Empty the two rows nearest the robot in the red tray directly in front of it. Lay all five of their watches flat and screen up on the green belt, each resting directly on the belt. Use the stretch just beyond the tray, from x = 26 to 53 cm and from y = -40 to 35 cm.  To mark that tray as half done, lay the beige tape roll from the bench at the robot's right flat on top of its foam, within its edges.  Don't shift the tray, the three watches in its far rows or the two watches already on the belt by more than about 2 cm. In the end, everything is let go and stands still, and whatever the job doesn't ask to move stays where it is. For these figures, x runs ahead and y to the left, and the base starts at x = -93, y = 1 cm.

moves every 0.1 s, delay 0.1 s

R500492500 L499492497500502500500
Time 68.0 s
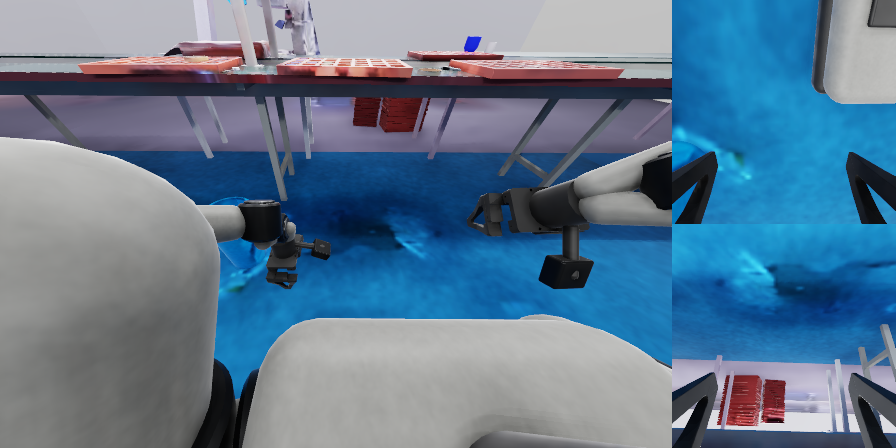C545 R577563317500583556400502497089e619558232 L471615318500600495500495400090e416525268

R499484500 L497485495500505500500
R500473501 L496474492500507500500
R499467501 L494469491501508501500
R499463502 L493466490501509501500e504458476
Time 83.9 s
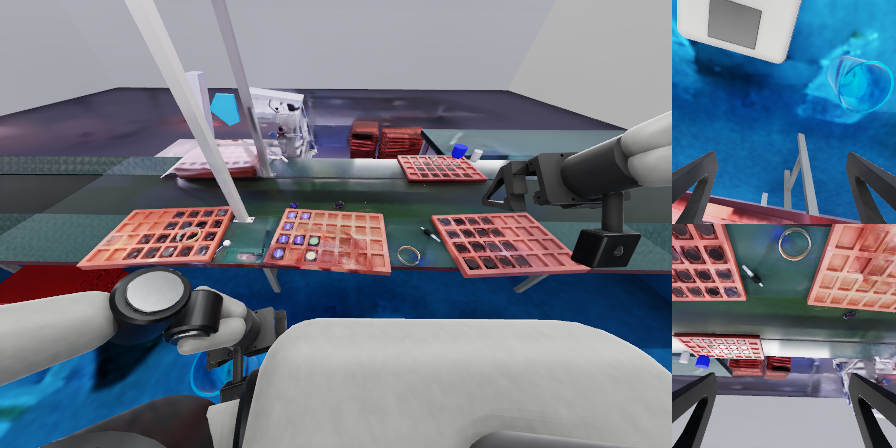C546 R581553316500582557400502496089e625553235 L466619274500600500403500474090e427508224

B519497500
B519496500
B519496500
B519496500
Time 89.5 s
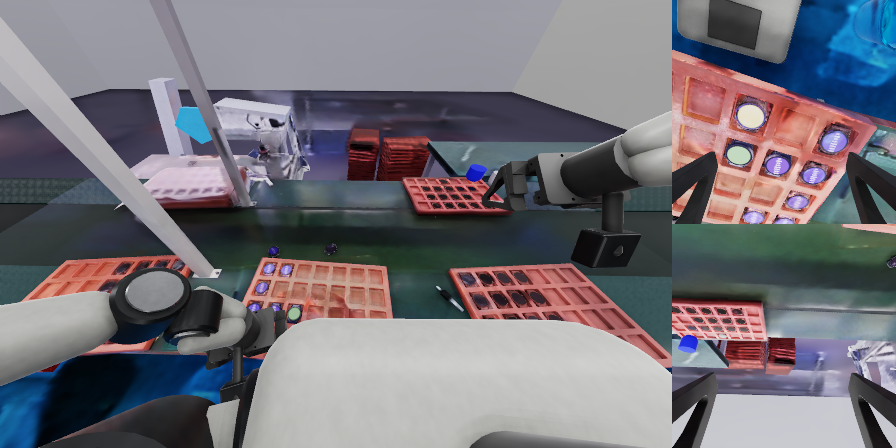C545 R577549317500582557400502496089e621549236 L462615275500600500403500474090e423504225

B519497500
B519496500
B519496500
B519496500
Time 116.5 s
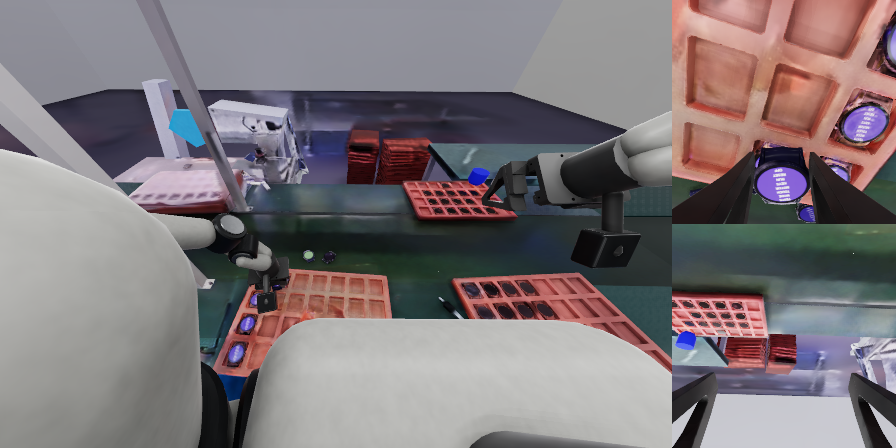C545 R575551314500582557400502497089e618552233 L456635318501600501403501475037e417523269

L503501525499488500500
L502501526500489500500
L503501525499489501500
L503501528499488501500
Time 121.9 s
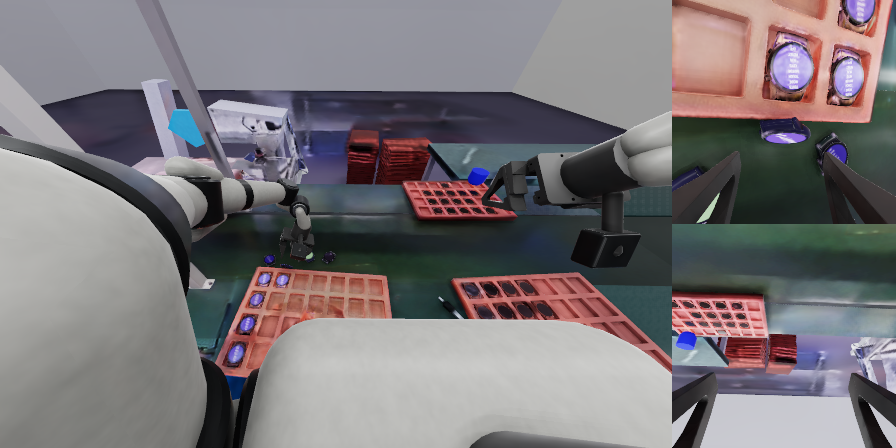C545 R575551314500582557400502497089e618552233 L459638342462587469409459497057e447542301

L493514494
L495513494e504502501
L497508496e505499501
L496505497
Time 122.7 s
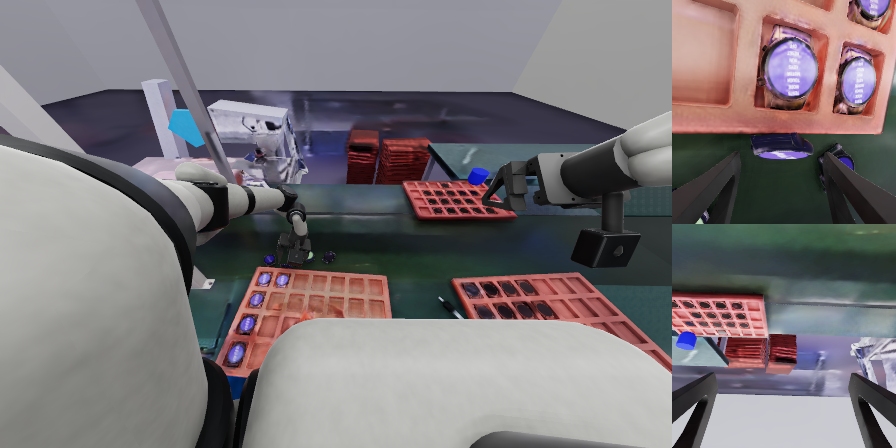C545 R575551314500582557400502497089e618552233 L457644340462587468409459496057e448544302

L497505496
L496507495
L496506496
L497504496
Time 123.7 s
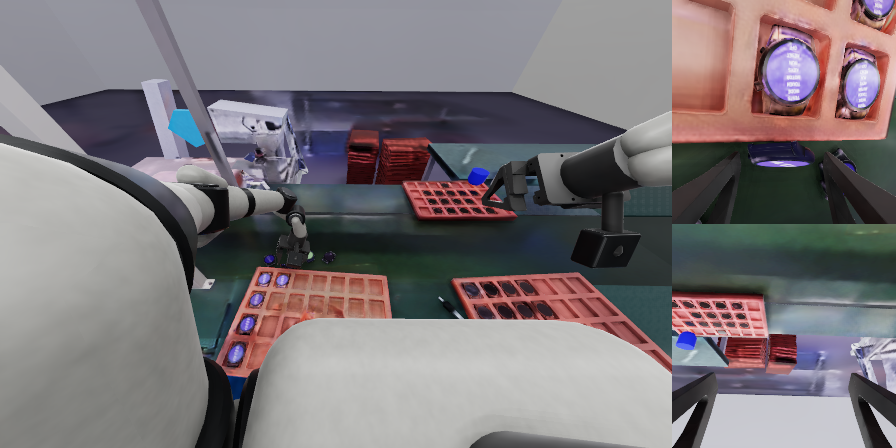C545 R575551314500582557400502497089e618552233 L456645340461587468409458496057e448545301

hold
hold
hold
L500499500500500500495
L500499500500500500495
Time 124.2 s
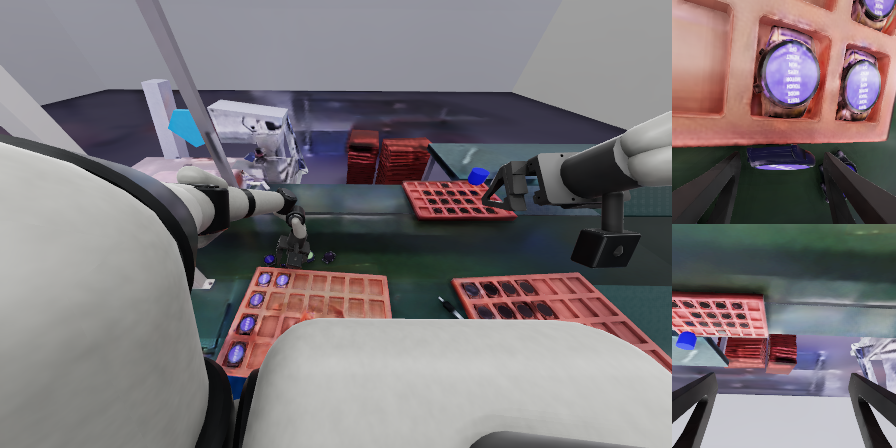C545 R575551314500582557400502497089e618552233 L456646339461586468409458496056e448545301

L500499500500500500492
L500499500500500500492
L500499500500500500492
L500499500500500500492
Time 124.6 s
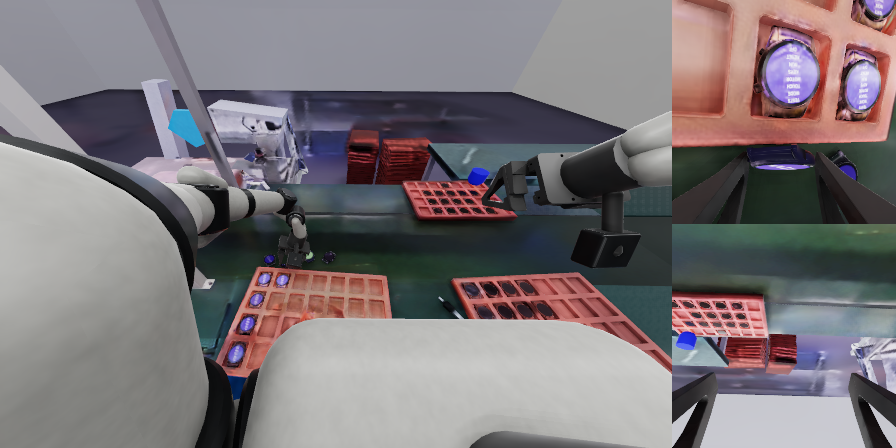C545 R575551314500582557400502497089e618552233 L456646339461586468409458496044e448545301

L500499500500500500492
L500499500500500500492
L500499500500500500495
L500499500500500500495
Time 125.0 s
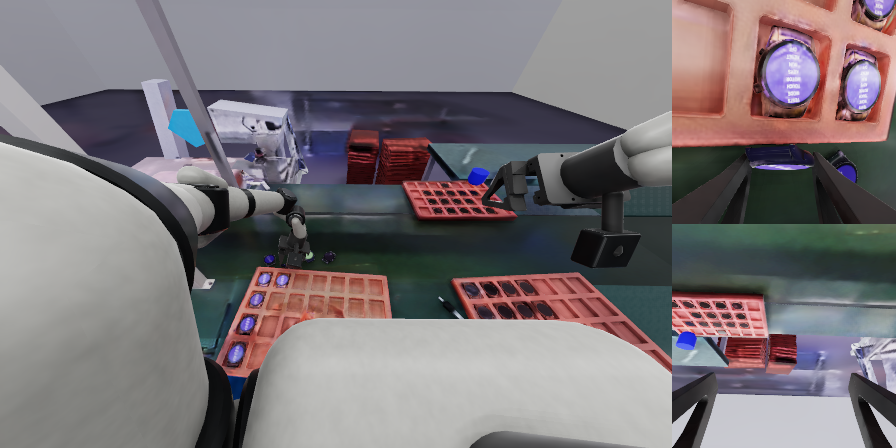C545 R575551314500582557400502497089e618552233 L456646339461586468409458496042e448545301

L500495500500500500506
L500491500
L500486502502497500500
L498481505504495501500
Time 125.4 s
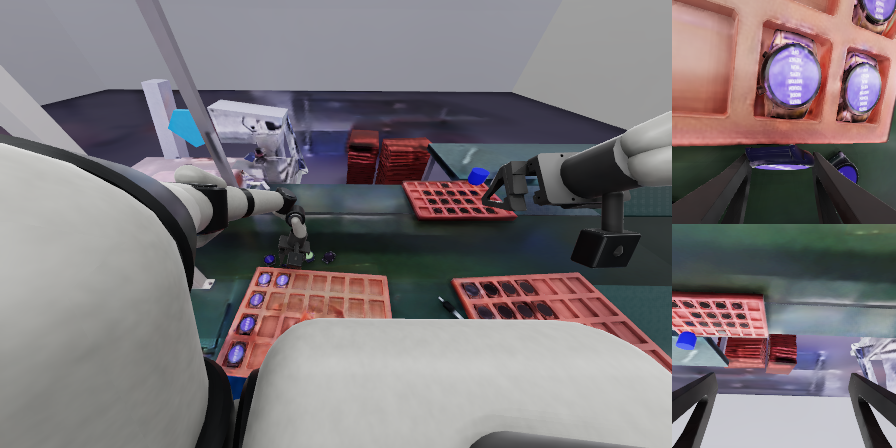C545 R575551314500582557400502497089e618552233 L457644339463587467409459494042e446544301

L495483506506494501500
L494488504506493502500
L496492502506492501500
L498493503507492501500
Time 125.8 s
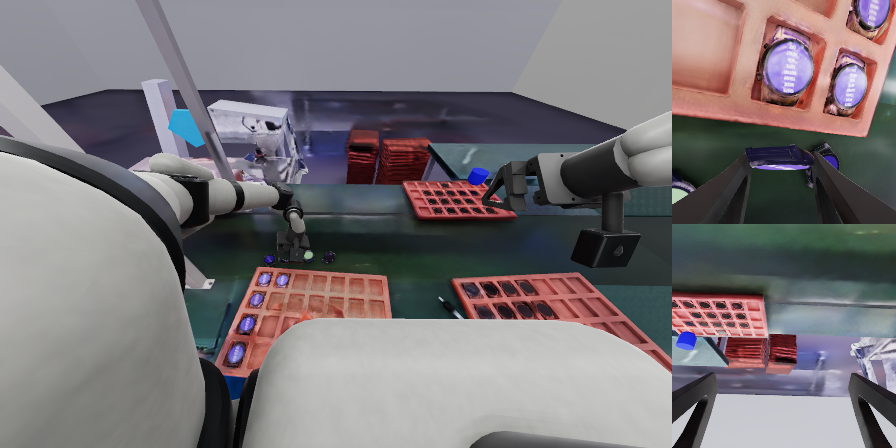C545 R575551314500582557400502497089e618552233 L456640341465589471411459482042e442539299

L498493506507491501500
L498494506507491501500
L498495506508490500500
L498496505508490500500
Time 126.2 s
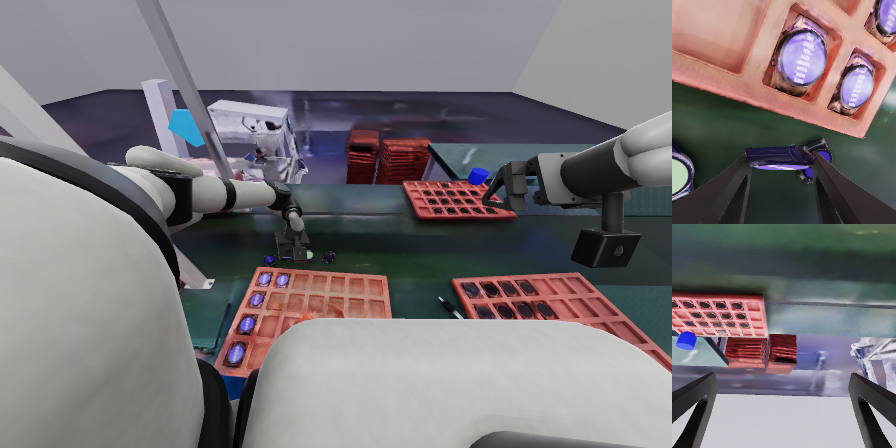C545 R575551314500582557400502497089e618552233 L457639343468592476414461466042e439536297

L497496506508490501500
L498496506508490501500
L500497505508490500500
L499497506509489500500
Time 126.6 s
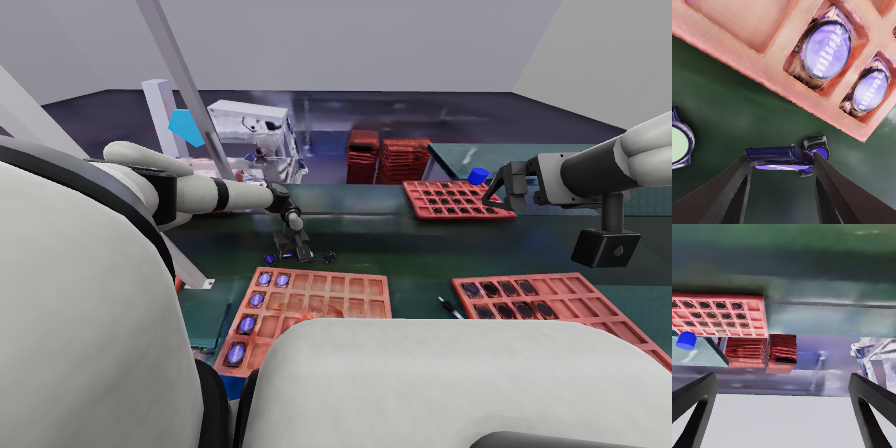C545 R575551314500582557400502497089e618552233 L456639345470594481420465451042e437534295

L498498506509489501500
L498498505508490501500
L499498505508490500500
L499498505508489500500
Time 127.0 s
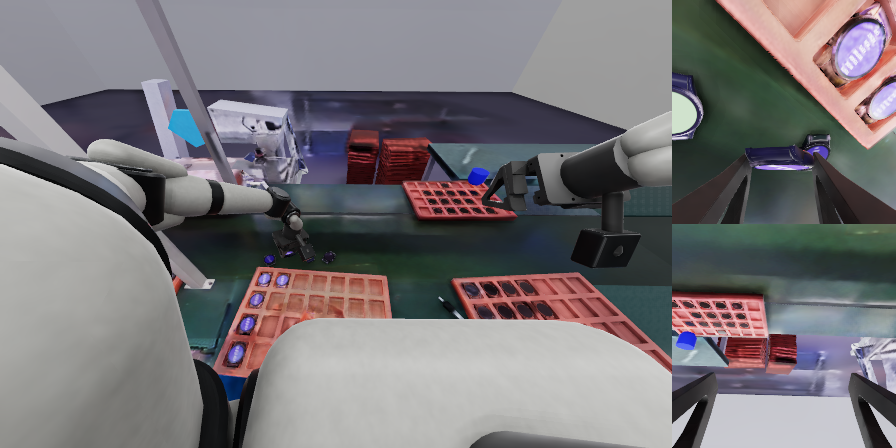C545 R575551314500582557400502497089e618552233 L457639348473596489431472433042e435533293

L498498505508489501500
L499499505508490501500
L499500505508491501500
L499501504508490500500
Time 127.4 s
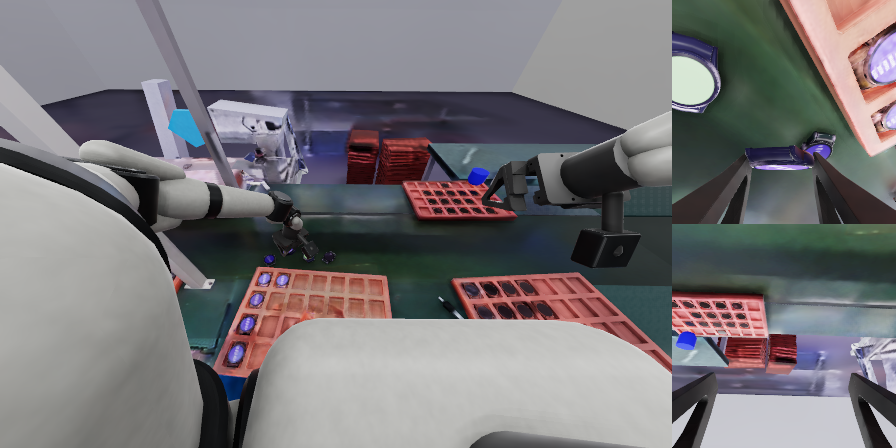C545 R575551314500582557400502497089e618552233 L456639351472596497442481421042e434533292

L499502502507490500500
L499503501506491500500
L500505500506492500500
L500505500506492500500
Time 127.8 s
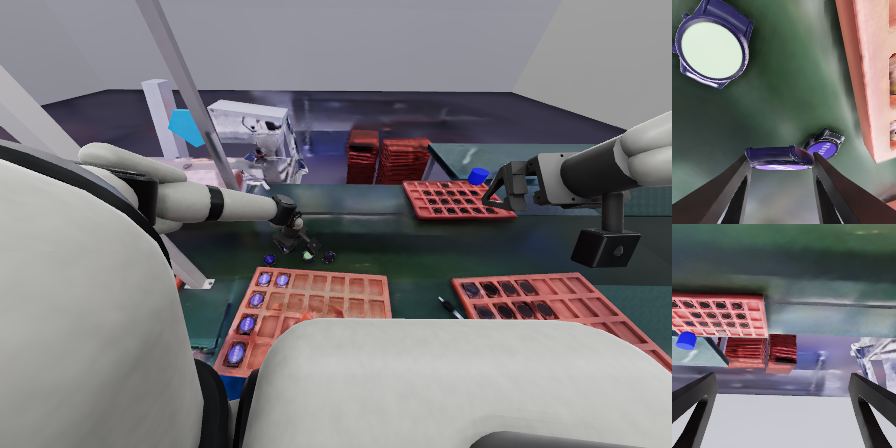C545 R575551314500582557400502497089e618552233 L456639354472596504454490412042e433534292

L500506499504493500500
L500507499503494500500
L501507499504495500500
L503506500504495500500
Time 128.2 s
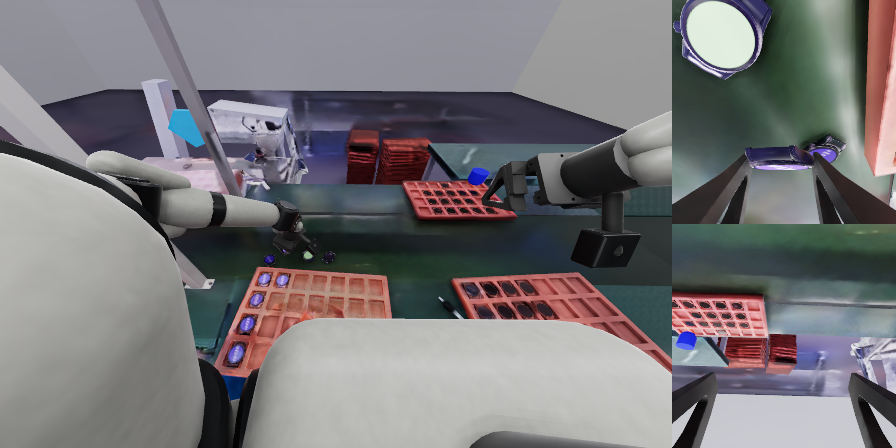C545 R575551314500582557400502497089e618552233 L455641354471595507463496407042e433536292

L504505500503496500500
L504504499502497500500
L504502499
L503501500
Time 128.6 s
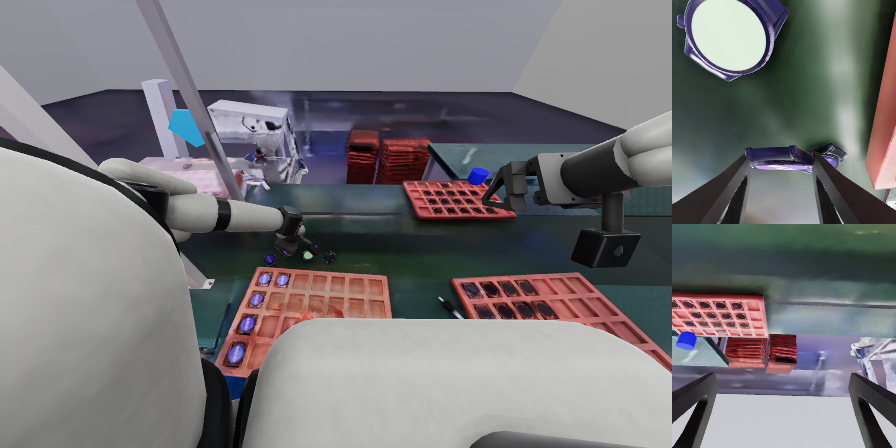C545 R575551314500582557400502497089e618552233 L455643354470595509468499405042e434538292

L503500500
L503500500
L503499500
L503499500
L502499500
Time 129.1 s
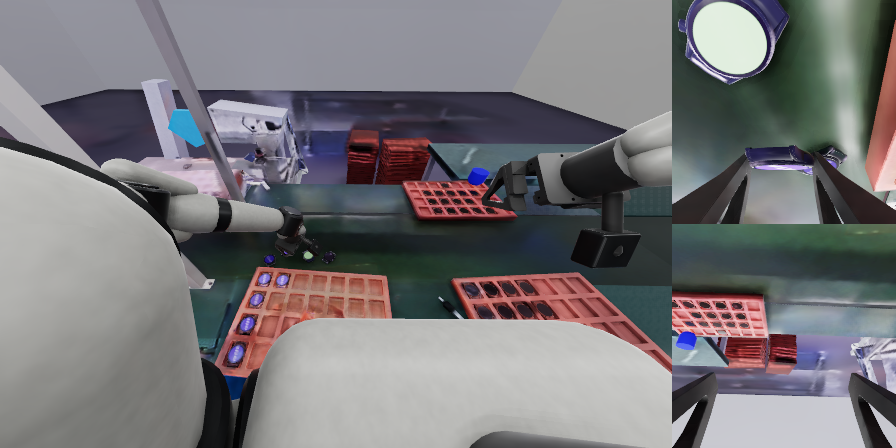C545 R575551314500582557400502497089e618552233 L455643354470595509468499405042e434538292

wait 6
L500505500
L500510500
L500510499
L497508499
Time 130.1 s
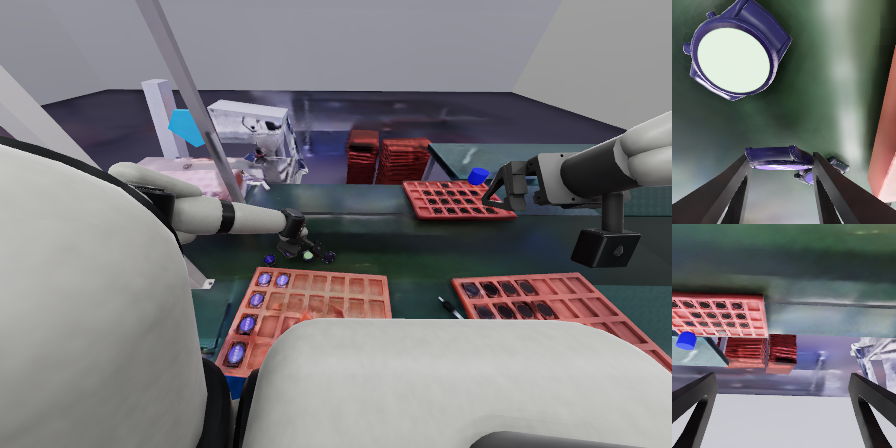C545 R575551314500582557400502497089e618552233 L457646353471595509467499406042e434540293

L497506502
L498506502
L498505501
L498505501
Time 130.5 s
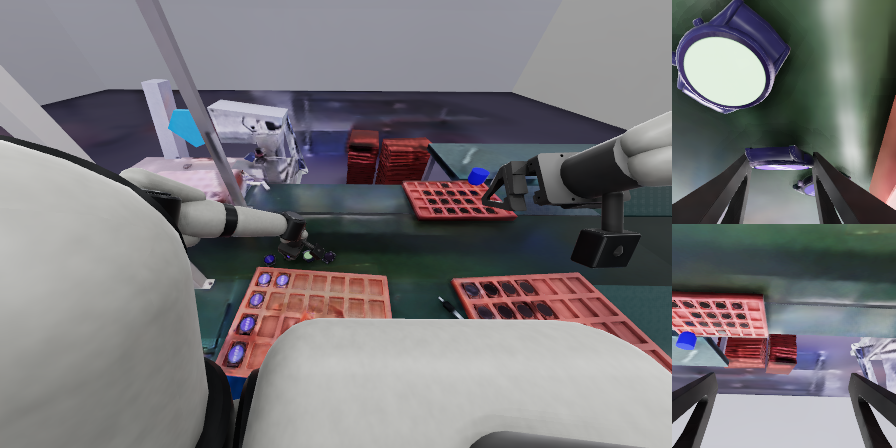C545 R575551314500582557400502497089e618552233 L457648353471595509468499405042e435541293

L498505501
L498505501
L498506501
L497505501
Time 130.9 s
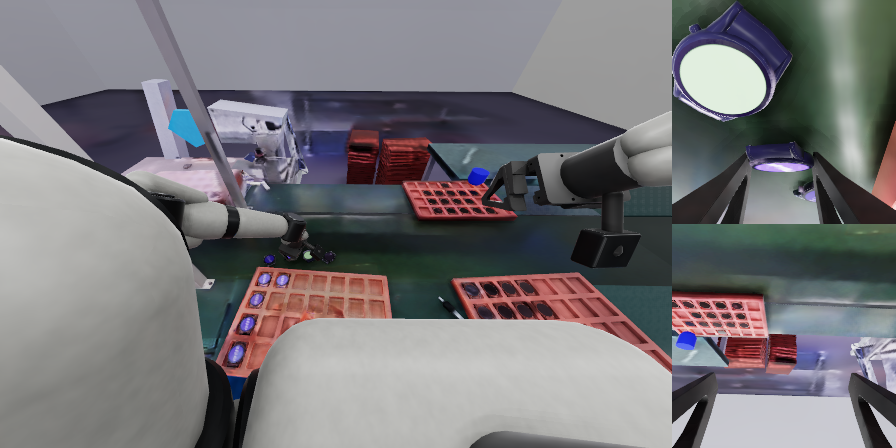C545 R575551314500582557400502497089e618552233 L457650353471595508468499405042e435542294

L496503501
L496502501
L496501501
L496501501
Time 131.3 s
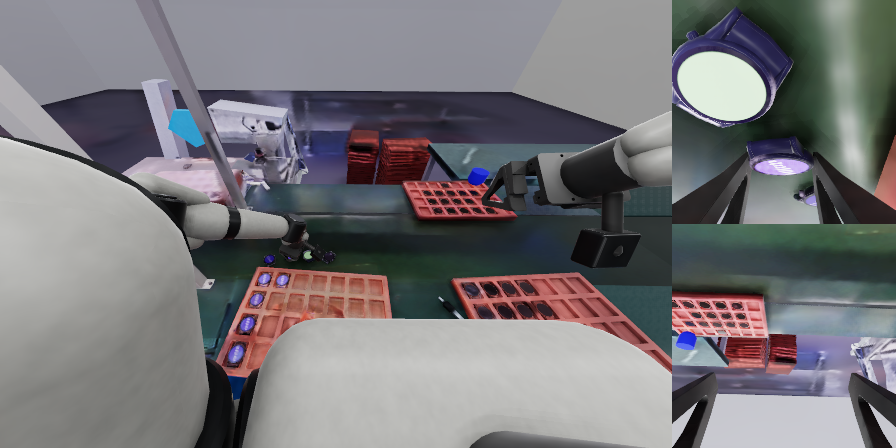C545 R575551314500582557400502497089e618552233 L457650354471595509468499405042e436543294

L497501499
L497500499
L498500500
hold
L498500499
L498500499
L498500499
L498500499
L498500499
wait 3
L498500500500499500514
L499500500501499500512
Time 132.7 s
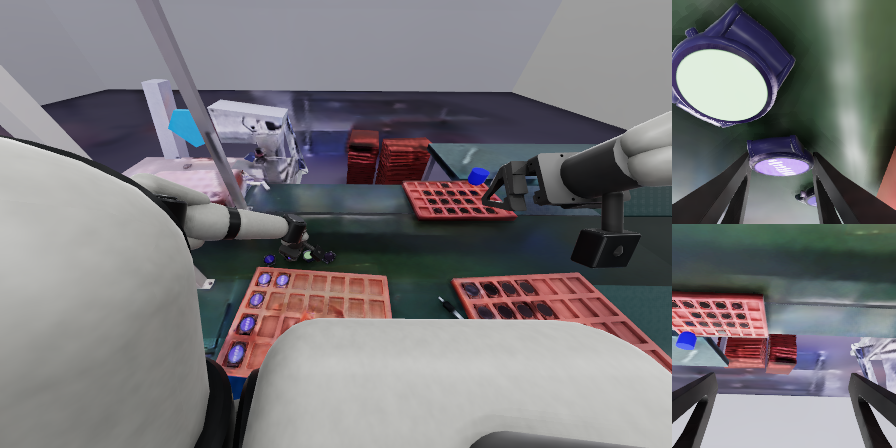C545 R575551314500582557400502497089e618552233 L457651354471595509468499405046e436543294

L500499499500500500507
L501498500
L500498501
L501498500
L501492500
L500487500
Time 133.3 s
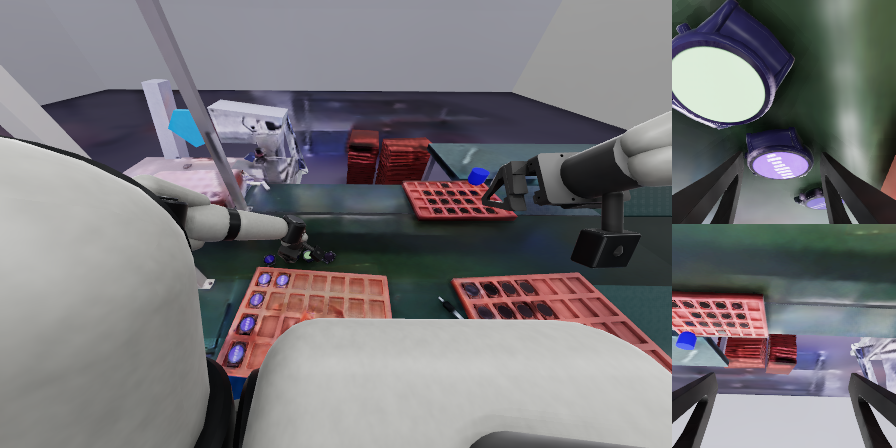C545 R575551314500582557400502497089e618552233 L457651354471595509468499405053e435543293

L499474501
L498466500
L494460491499506499500
L490457482498513498500
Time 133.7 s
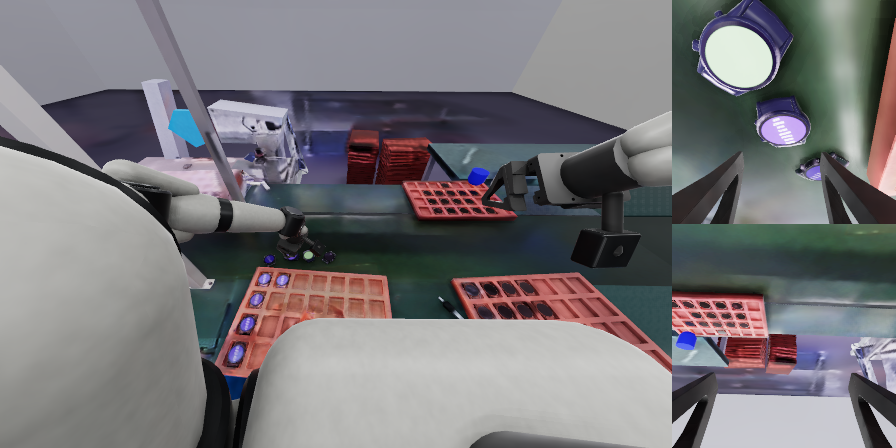C545 R575551314500582557400502497089e618552233 L458639353473596511463500407053e432535290

L486471476497514499500
L486483479498512500500
L490492477497512499495
L493496475497513498495
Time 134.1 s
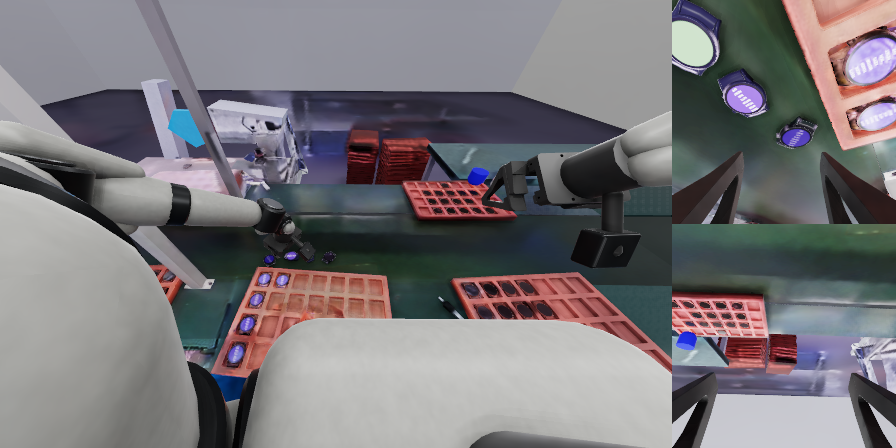C545 R575551314500582557400502497089e618552233 L454632342477597510445495416051e426524282

L490495479498514498492
L491496478498515498492
L492496477497515498492
L492496477497515497492
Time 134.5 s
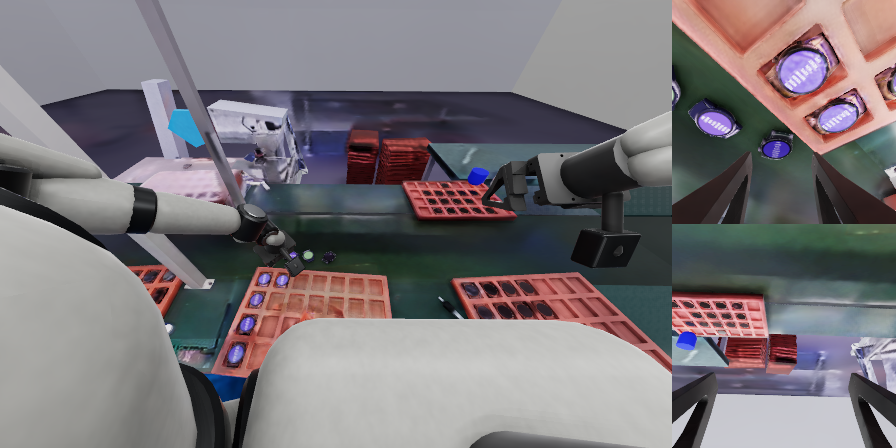C545 R575551314500582557400502497089e618552233 L451632332482598510428494431039e423519275

L492496479498515497494
L491497477497515498500
L493497476497516498500
L493497477497516498500
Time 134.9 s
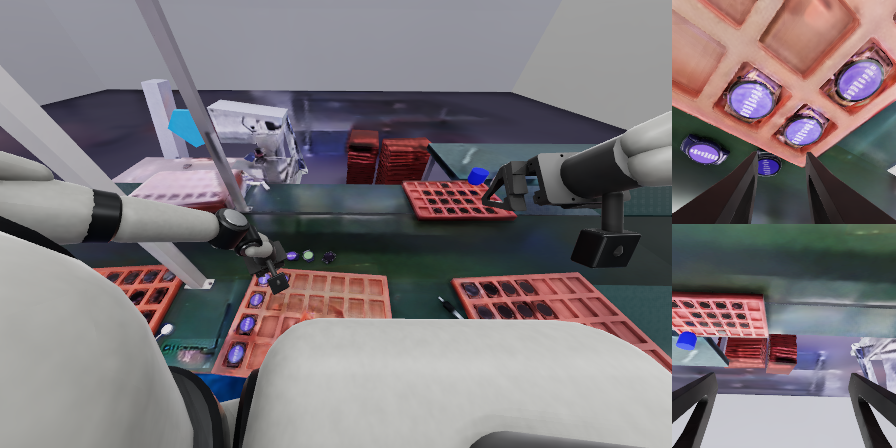C545 R575551314500582557400502497089e618552233 L448631323488599509414494450033e421516269

L493497478497515497500
L493497478497515497500
L492497477497515498500
L492497476497514498500
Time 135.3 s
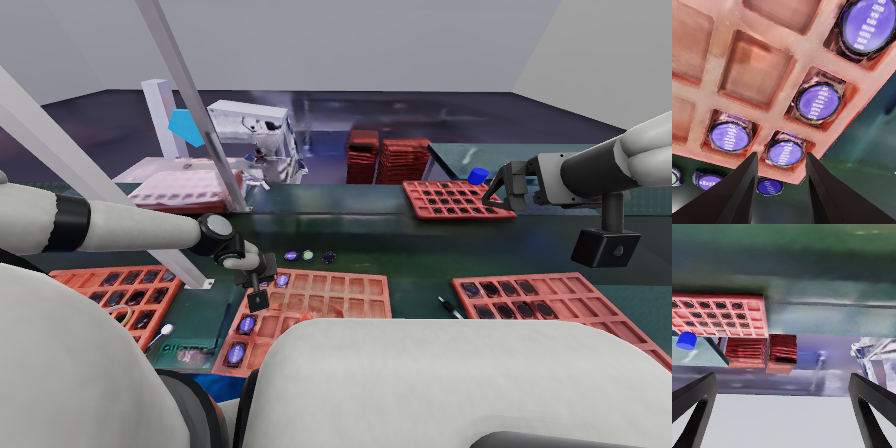C545 R575551314500582557400502497089e618552233 L445631314493600506405495468033e420513265

L494497476498514498500
L494497477498514498500
L494497476497513497500
L494497477497512497500
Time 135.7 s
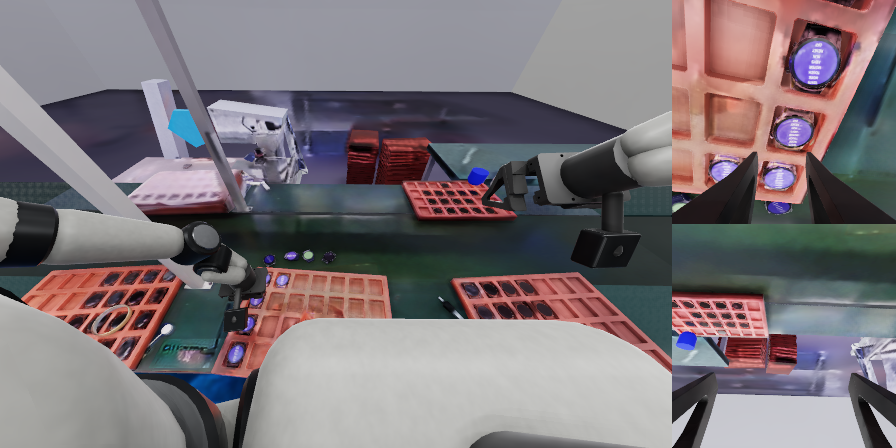C545 R575551314500582557400502497089e618552233 L442631303497600503400497491033e419511259

L492499471498511498500
L492500467498511498500e494499475
L491500467497510498500e493500475
L492507473498504499500
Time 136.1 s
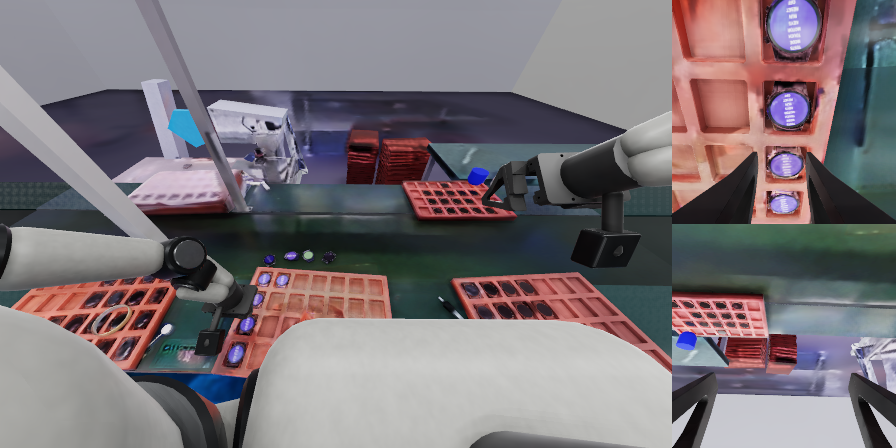C545 R575551314500582557400502497089e618552233 L439631293499600501400499507033e417510253

L495511478
L498511481
L500511491
L502512499
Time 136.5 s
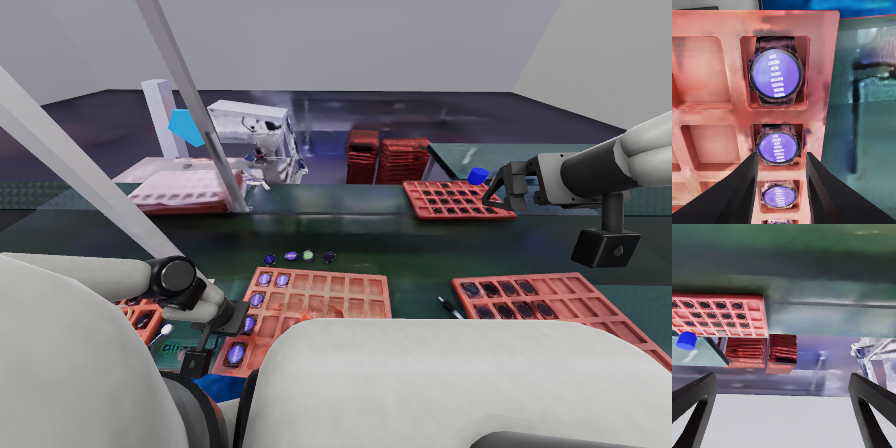C545 R575551314500582557400502497089e618552233 L436635286499600500400499509033e416512250

L503511501e496510506
L501509501e495509504
L499506496
L500506492
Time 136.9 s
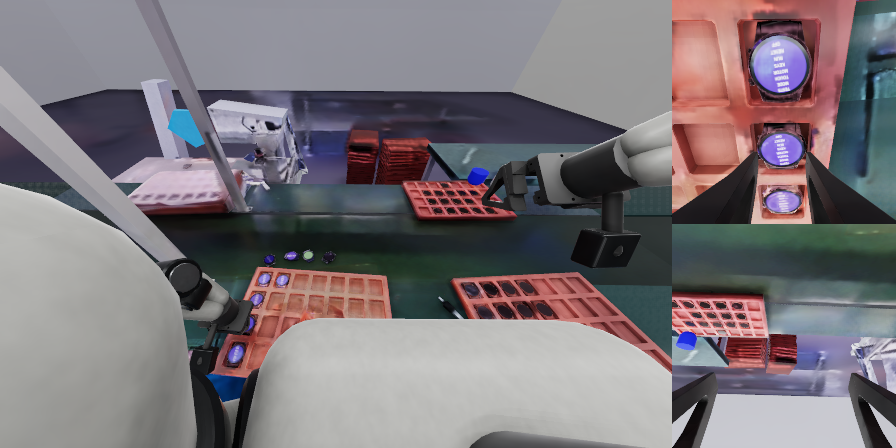C545 R575551314500582557400502497089e618552233 L437639287501600500400501509033e415514252

L499505499
L499506500
L499506500
L499505501
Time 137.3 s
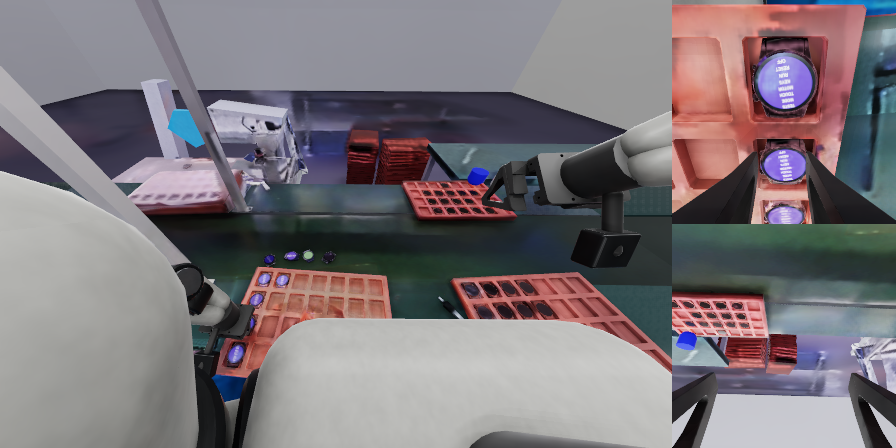C545 R575551314500582557400502497089e618552233 L438641286501600499400501509033e415515253

L499504501
L499502502
hold
hold
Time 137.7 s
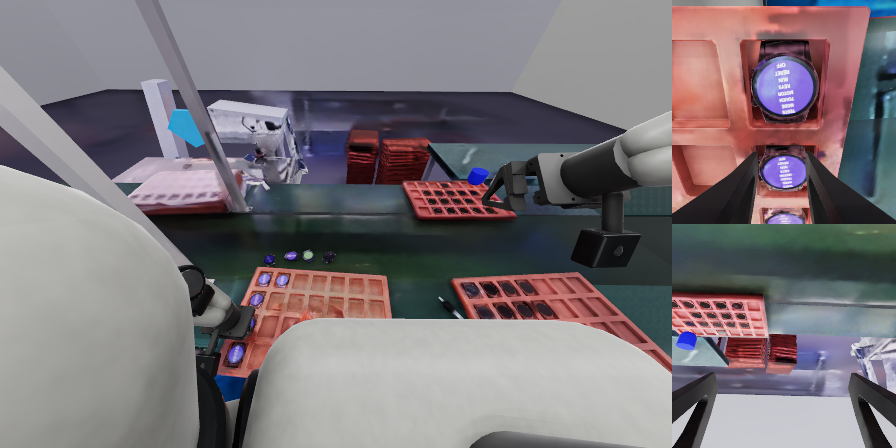C545 R575551314500582557400502497089e618552233 L437642286501600499400501509033e415516254

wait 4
L499502501
L498504502
L499504501
L501503501
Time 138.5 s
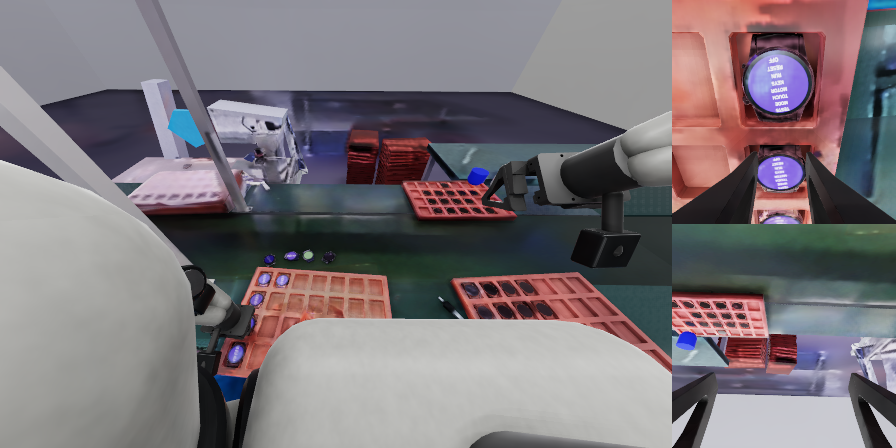C545 R575551314500582557400502497089e618552233 L436643287500600499400500509033e415517255

L501503500500500499506
L501503500500500499506
L501502500
L500502500
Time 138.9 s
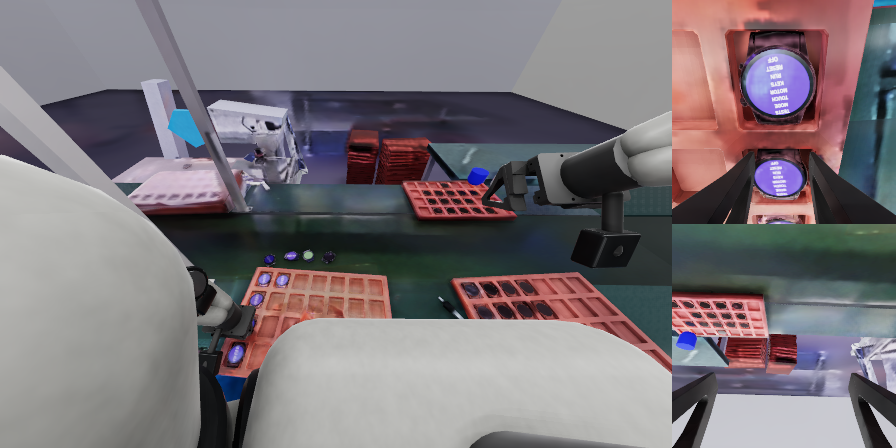C545 R575551314500582557400502497089e618552233 L437644287500600499400500509038e415518256

L500503501
L500503502
L499501502
L499501502
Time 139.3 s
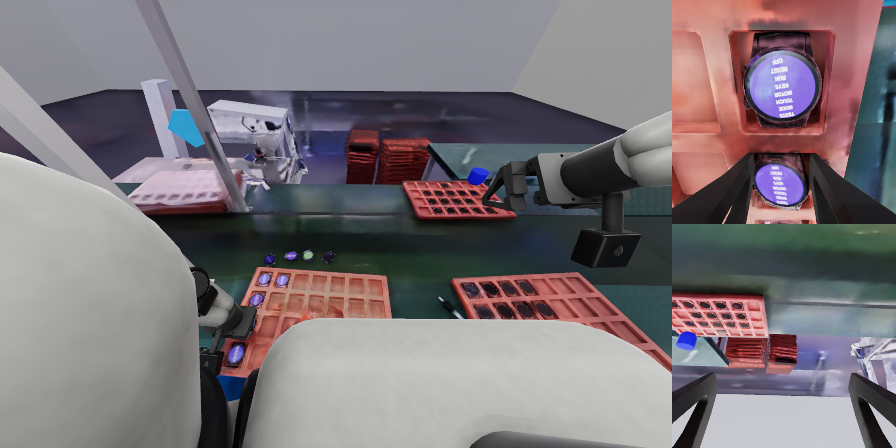C545 R575551314500582557400502497089e618552233 L437645287501600499400501509038e415518257

L499501502
L499500502
L499500502
L499500502
L499500502
L499500502
L499500502
L499500502
L499500502
L499500502
L499500502
L499500502501500500495
L499500502501500500495
L498500502501500500492
L498500502501500501495
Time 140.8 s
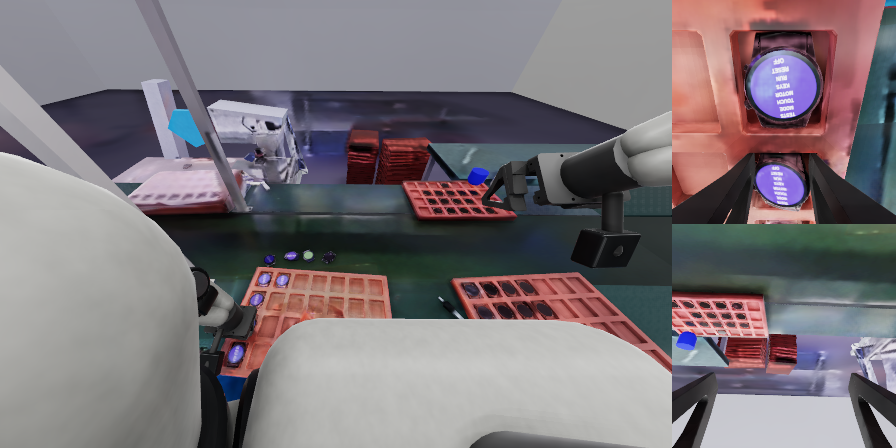C545 R575551314500582557400502497089e618552233 L437645287501600499400501509037e415519257

L498500502501500501495
L498499502501500500506
L498497502
L498494502
L499492502
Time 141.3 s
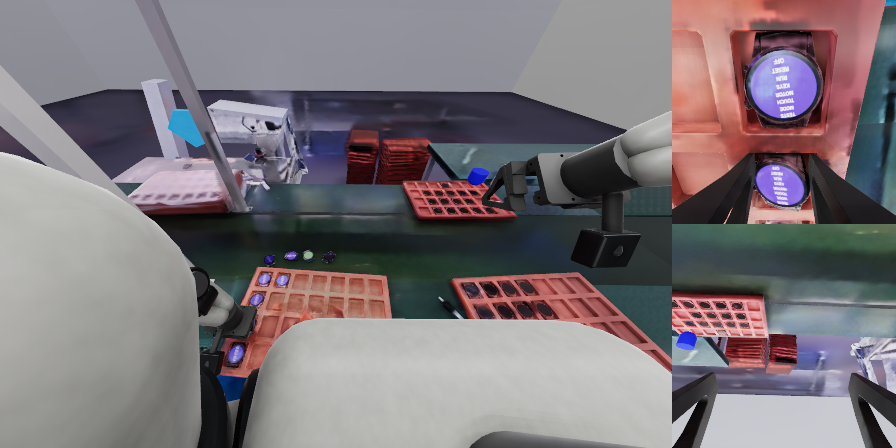C545 R575551314500582557400502497089e618552233 L437645287501600499400501509037e415518257

L499489501
L499486500
L501483504500501500492
L502482508500501500495
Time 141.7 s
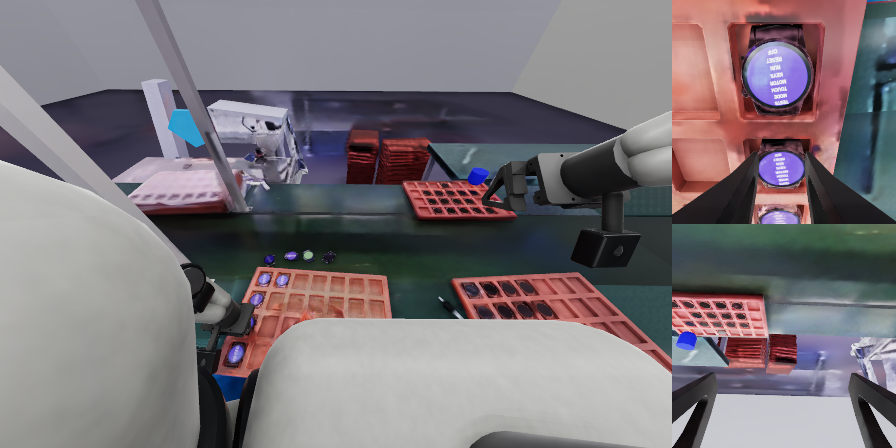C545 R575551314500582557400502497089e618552233 L437641288501600499400501510028e415516255

L500500500500500500492
L500500500500500500492
L501499495498500500492
L500497498499500500492
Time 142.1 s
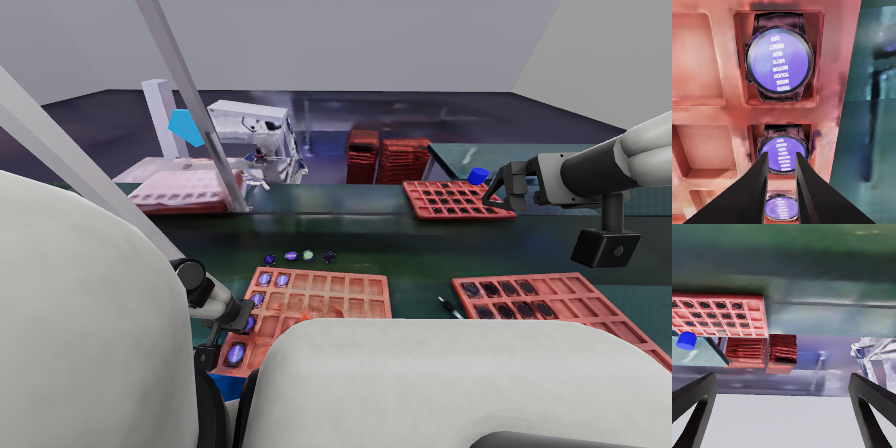C545 R575551314500582557400502497089e618552233 L437640289501600500400501510017e415516254

L500498499500500500493
L501498499500500500495
L501498499500500500495
L500498499500500500495
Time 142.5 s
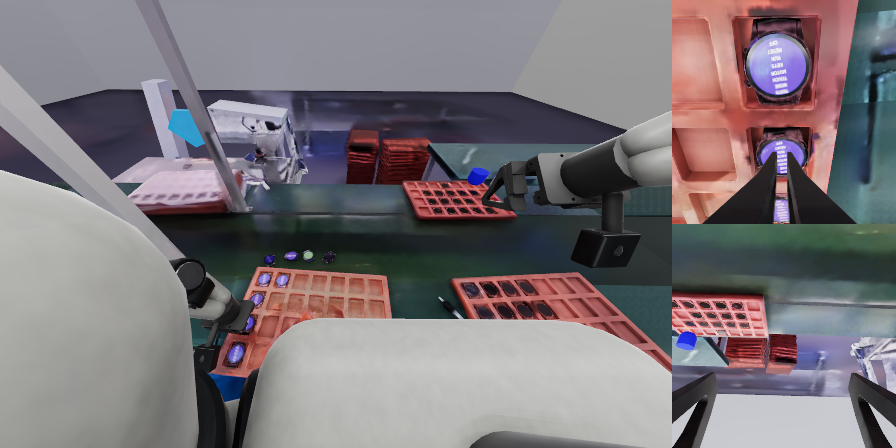C545 R575551314500582557400502497089e618552233 L437640289500600499400500510004e415516254

L500498500
hold
hold
hold
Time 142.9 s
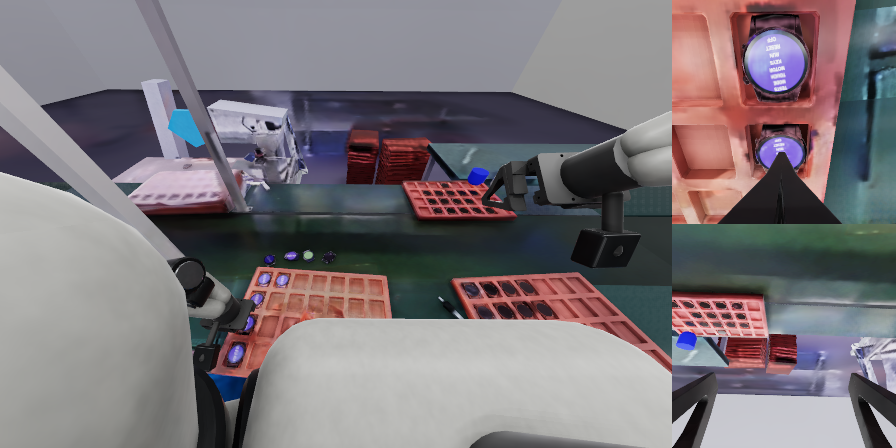C545 R575551314500582557400502497089e618552233 L437640289500600500400500510000e415515254

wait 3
L500493491500500500532
L500487484500500500532
L499489488500500500522
L497493499501500500505
L499501503
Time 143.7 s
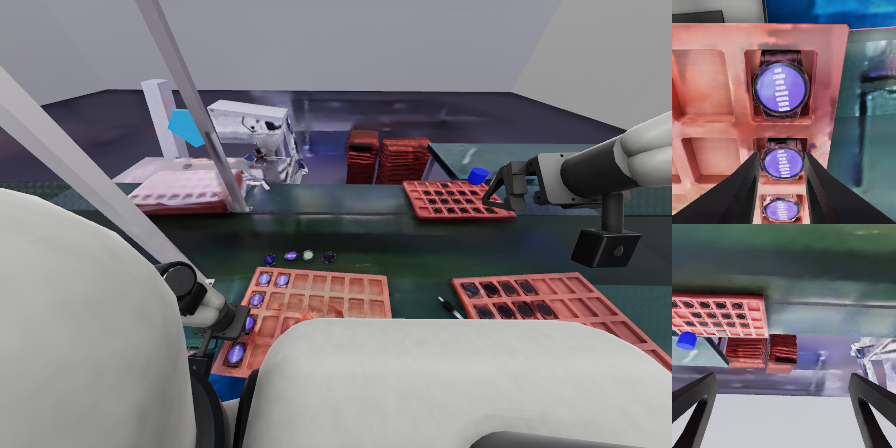C545 R575551314500582557400502497089e618552233 L436636285500600499400500509031e415513249

L501506503
L501508503
L501506501
L501505502
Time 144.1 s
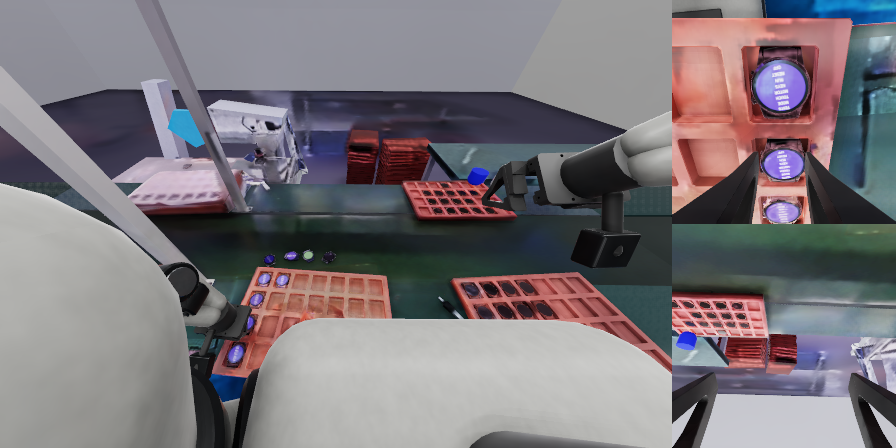C545 R575551314500582557400502497089e618552233 L437638285500600499400501509032e415514251

L501505503
L501505503
L501505504
L500506504
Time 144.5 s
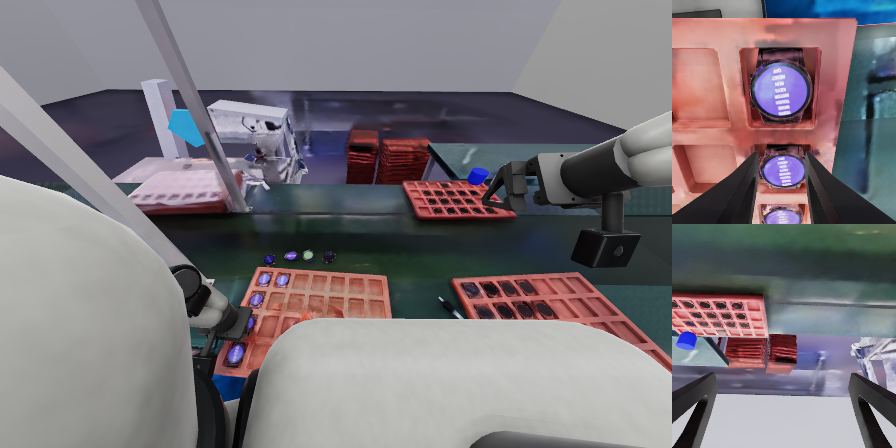C545 R575551314500582557400502497089e618552233 L437640285500600499400501509032e415515252

L500504503
L501502502
L501501503
L501501503
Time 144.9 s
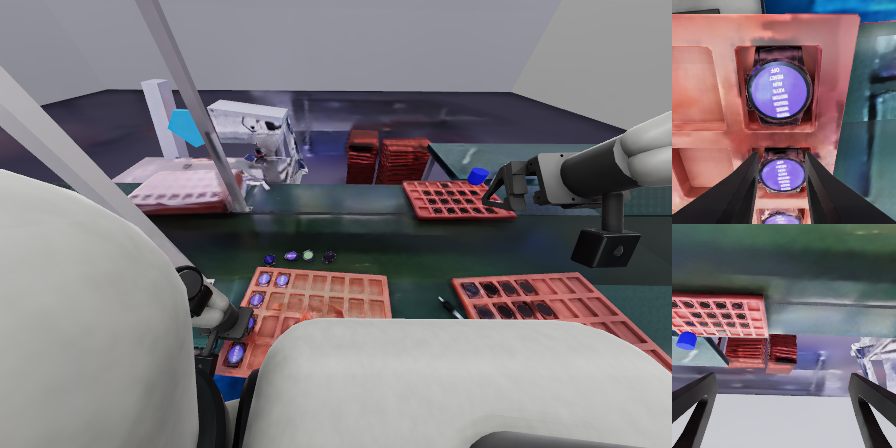C545 R575551314500582557400502497089e618552233 L437641285500600499400500509032e415516253

L501500503
L501500502
hold
hold
hold
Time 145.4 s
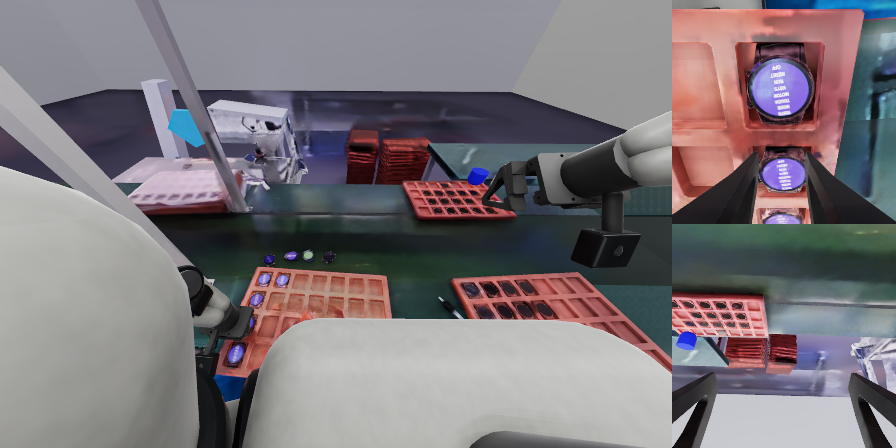C545 R575551314500582557400502497089e618552233 L437641286501600499400501509032e415516254

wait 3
L499501501
L499504502
L500505501
L501504500
